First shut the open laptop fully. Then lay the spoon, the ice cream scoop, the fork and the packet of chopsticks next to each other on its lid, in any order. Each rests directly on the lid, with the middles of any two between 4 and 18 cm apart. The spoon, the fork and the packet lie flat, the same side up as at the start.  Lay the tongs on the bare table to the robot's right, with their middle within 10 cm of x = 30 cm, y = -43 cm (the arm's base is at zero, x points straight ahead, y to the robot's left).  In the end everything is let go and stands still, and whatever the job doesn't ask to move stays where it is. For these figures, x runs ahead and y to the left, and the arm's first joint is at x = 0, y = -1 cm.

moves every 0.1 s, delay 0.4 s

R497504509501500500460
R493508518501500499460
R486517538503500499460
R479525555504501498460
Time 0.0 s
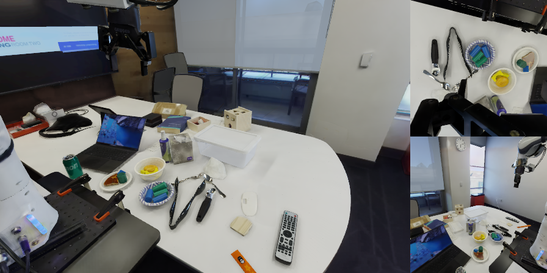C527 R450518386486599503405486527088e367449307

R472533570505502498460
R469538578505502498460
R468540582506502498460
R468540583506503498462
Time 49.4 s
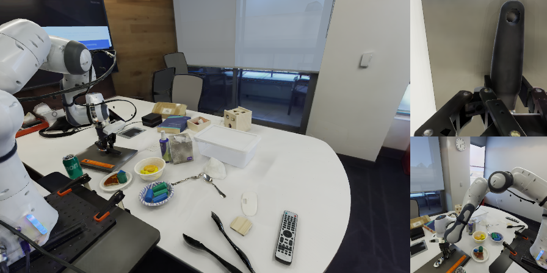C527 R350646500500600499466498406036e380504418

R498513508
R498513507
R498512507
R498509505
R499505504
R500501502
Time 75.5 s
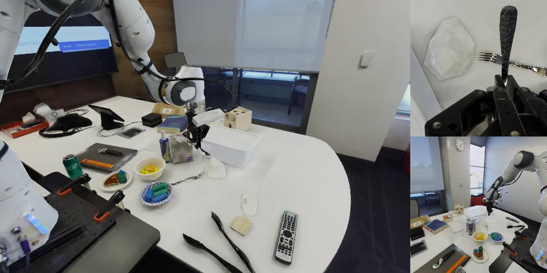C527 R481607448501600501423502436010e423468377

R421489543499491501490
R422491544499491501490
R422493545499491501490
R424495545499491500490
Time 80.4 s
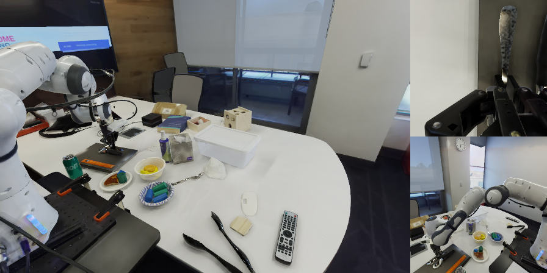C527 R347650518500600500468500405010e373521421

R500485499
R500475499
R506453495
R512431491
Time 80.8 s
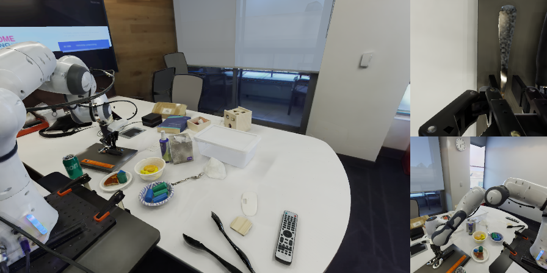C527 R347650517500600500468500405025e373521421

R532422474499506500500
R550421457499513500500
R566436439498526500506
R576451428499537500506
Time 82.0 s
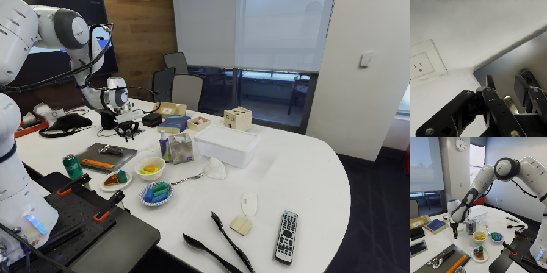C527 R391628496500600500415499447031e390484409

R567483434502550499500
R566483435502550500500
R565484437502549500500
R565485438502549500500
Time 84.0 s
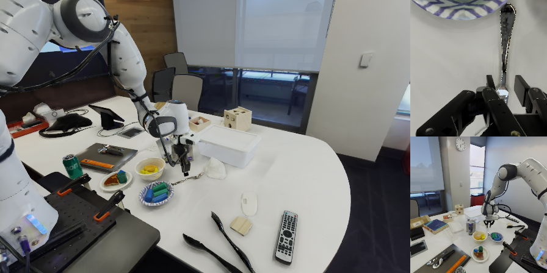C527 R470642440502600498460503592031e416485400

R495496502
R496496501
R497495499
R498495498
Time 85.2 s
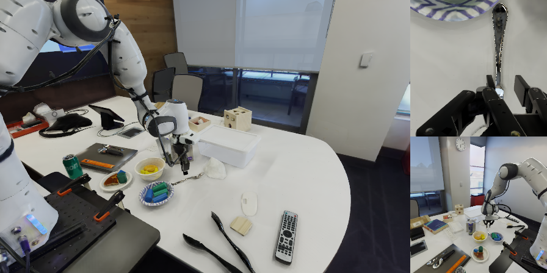C527 R469641441500600500462500593031e417484399

hold
R503509502500499500500
R504517504500497500500
R505525505
R506533505
R507534506
R508532506
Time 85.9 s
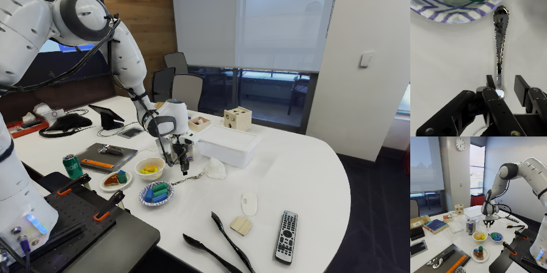C527 R469641441500600500462500592031e417485399

R508527506
R508522507
R508518507
R507516507
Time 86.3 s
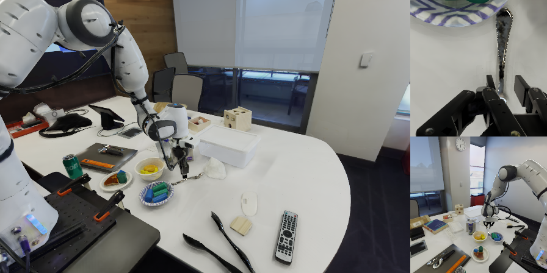C527 R468647441500600499461501592031e419488400

R507514506
R507512506
R507511505
R506510505
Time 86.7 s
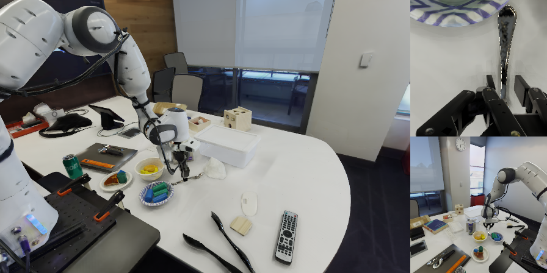C527 R469650441500600499461501592031e420491401

R506510505
R505510504
R504507503501499499469
R502504502501500499469
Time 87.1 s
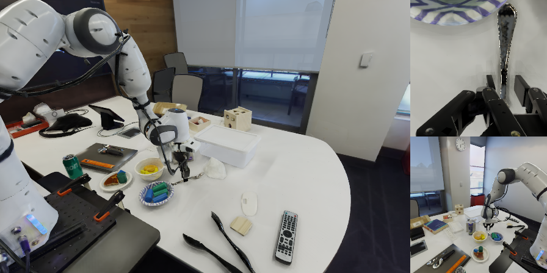C527 R469651441500600499461501592031e420492402

R500501501500500500473
R499498501500501500483
R500500500500500500500
hold
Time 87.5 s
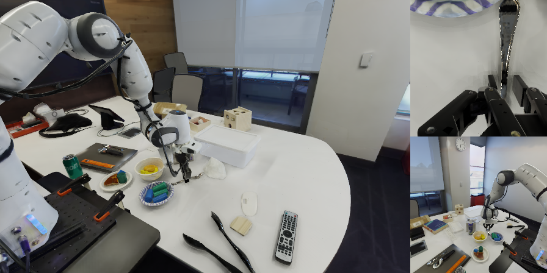C527 R470654442501600500459501591018e421494402

hold
R499500499500500500514
hold
R503495505500500500491
R506491512500500500482
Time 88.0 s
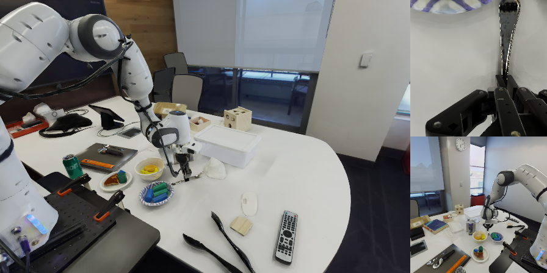C527 R471654443501600500459500591009e421495402

R507477514500500500481
R506465513499500501490
R501442509498500502490
R496421504497500502490
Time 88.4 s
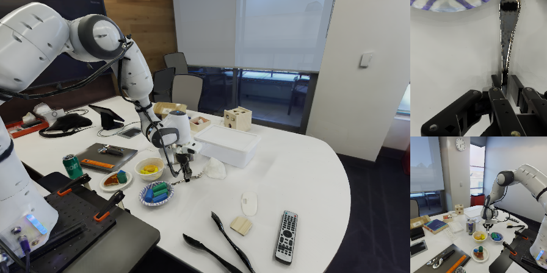C527 R472653444502600501459500591010e421495402

R485409503497504502490
R471405500497508502491
R445420503497511502490
R424436506497513502491
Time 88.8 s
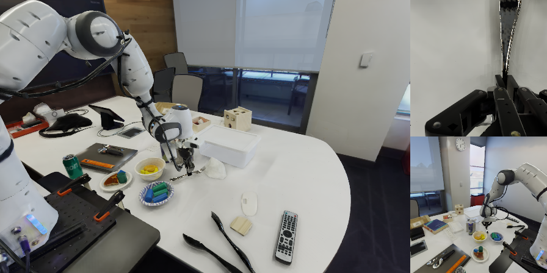C527 R475645450502600503458499591010e418490401

R407457510497514502490
R401471511496515502491
R401481512496515502491
R405485512497516502491
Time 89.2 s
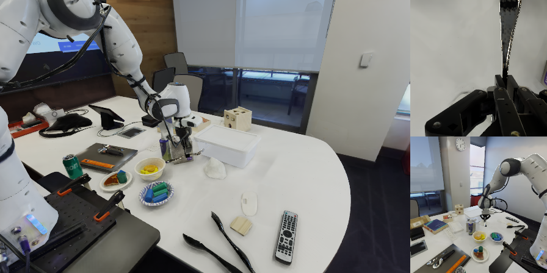C527 R468622456502600503464498593010e408476398

R409487513497516501491
R411487514498516501491
R413487515498516501491
R413487516499516501491
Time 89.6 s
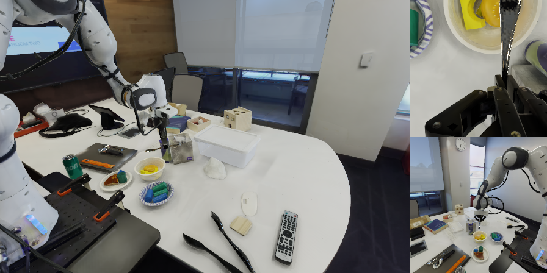C527 R438618464501600502476499597010e393469398

R413488517499517501491
R413488518498517501491
R414489520498517501491
R415490523498517501491
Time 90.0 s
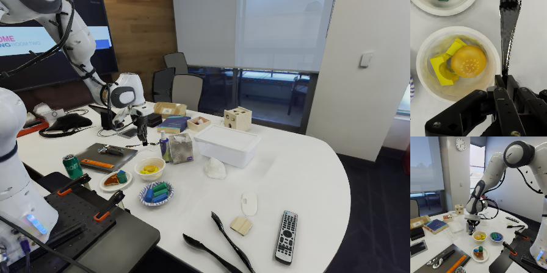C527 R411618472501600501488499599010e380468399

R417496526498517501491
R418503527498517501491
R421516527497517500491
R423527528497517500491
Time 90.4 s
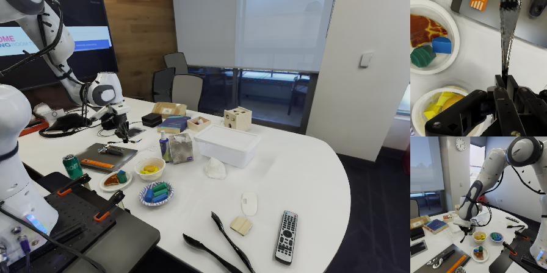C527 R384616479501600502501498600010e367469399

R432544526497517500491
R440558524497516500491
R457563518497513500491
R471563514497510500491
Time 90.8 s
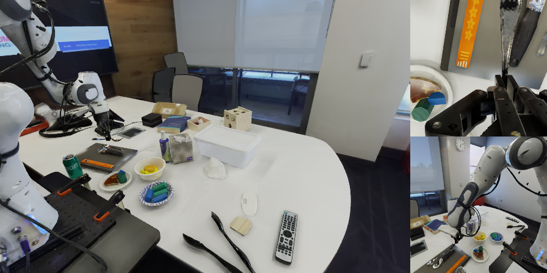C527 R358619486500600502515498599010e356475400

R485552511498507500491
R493540510499505500491
R495526509500504501491
R495517507501504501491
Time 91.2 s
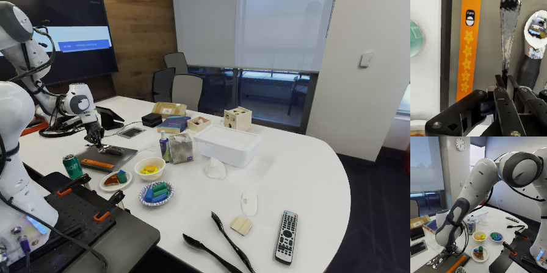C527 R342636490500600500525500597010e347488406

R495510506501504501491
R495506505501503501491
R495503504500503501491
R495501503500503502491
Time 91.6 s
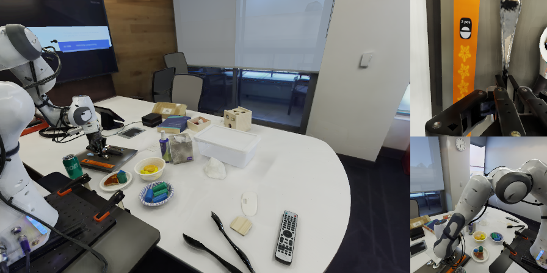C527 R342648491501600499527500596010e345499410

R496502501500503501491
R496502500500503501491
R496503500500503501491
R496504500500503501491
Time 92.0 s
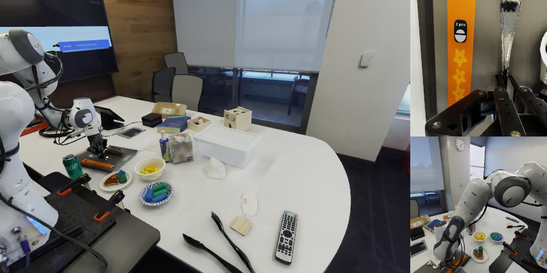C527 R342650492501600500527500596010e345502411

R496504500500503501491
R496504500500503501491
R496504500500503501491
R496504500500503501491
R496504500500503501491
R496504500500503501491
R496504500500503501491
R496504500500503501491
R496502500500503501515
R496500500500503501515
R496499500500503501514
R496496500500503501506
R496486500500503501500
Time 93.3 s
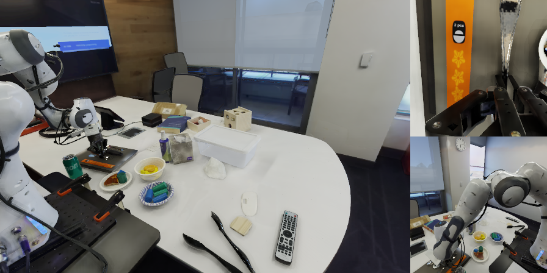C527 R342650492501600500527500596010e345502411

R496476499500503501500
R494454500500503501500
R493433499499503501500
R490416496498503501500
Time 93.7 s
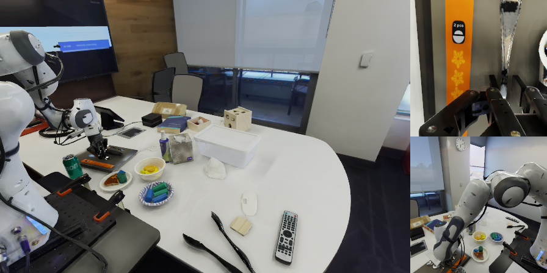C527 R342650492501600500527500596024e345501411

R488407490497503500500
R488417485496503500500
R490430481496503499500
R495452478496503499500
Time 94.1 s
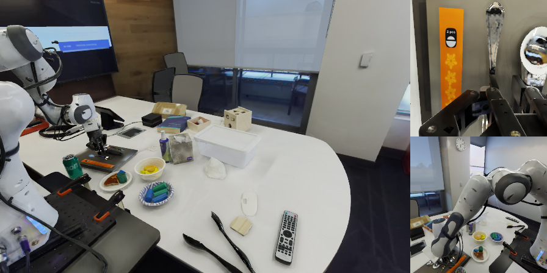C527 R339640497499600503527497596024e345496408

R500468479496503498500
R503481479496503498500
R504488481496503498500
R504490482496503498500
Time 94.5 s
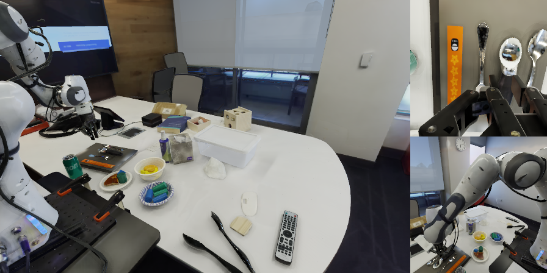C527 R335619499498600503527497596024e345485403

R503490484496503498500
R503489485497502498500
R502489485497502498500
R501489487498502499500
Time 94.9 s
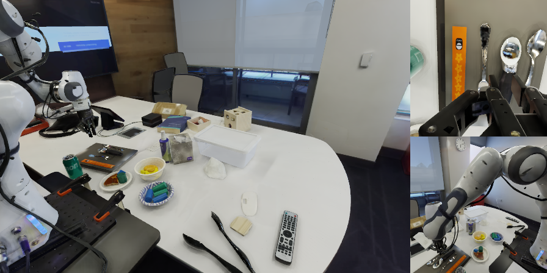C527 R335617497498600503527498596024e345482401

R500491490
R501494494
R501498497
hold
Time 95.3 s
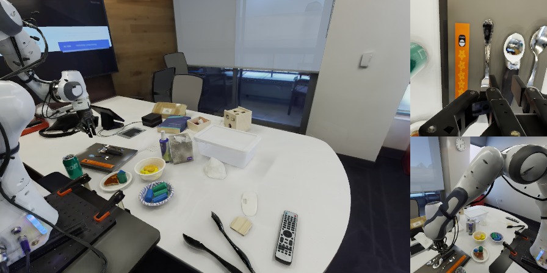C527 R335616495500600501529499596024e345480400

R500502501
R500502503
R500502503
R499502503
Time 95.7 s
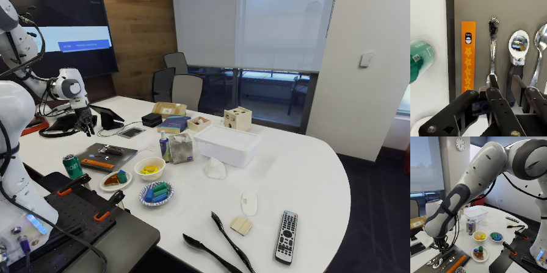C527 R336614493500600500530500595024e345478399

R499502503
R499502503
R499502503
R499502503
R499502503
R499502503
R499502503
R499502503
R499501503
R500501503
R500501503
R500501502
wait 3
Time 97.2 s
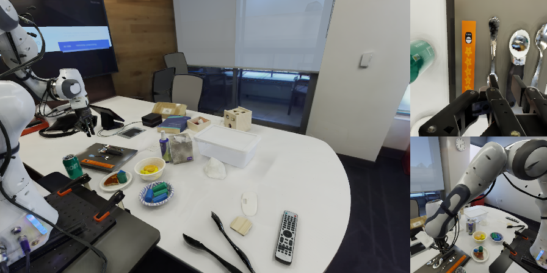C527 R336614493500600500530500596024e345478399

hold
hold
hold
hold
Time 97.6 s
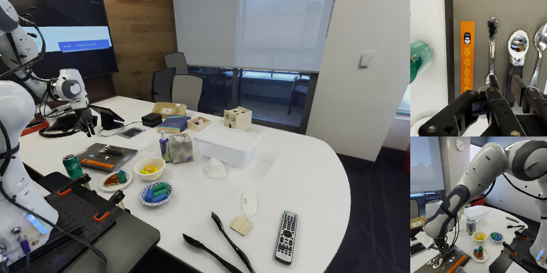C527 R336614494500600500530500596024e345479399

hold
hold
hold
hold
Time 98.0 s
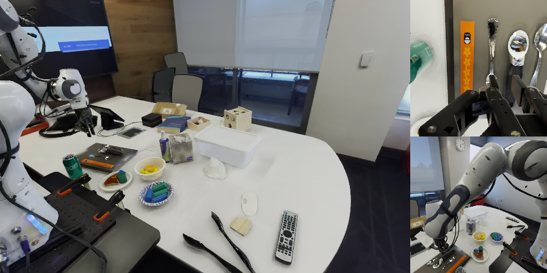C527 R336614494500600500530500596024e345479399

hold
hold
hold
hold
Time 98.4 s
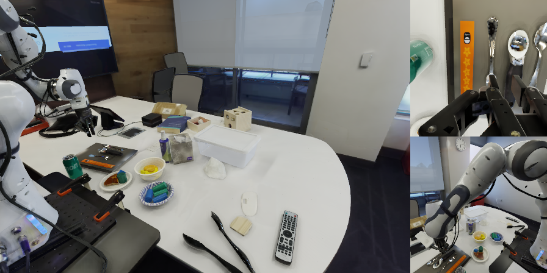C527 R336614494500600500530500595024e345479399

done
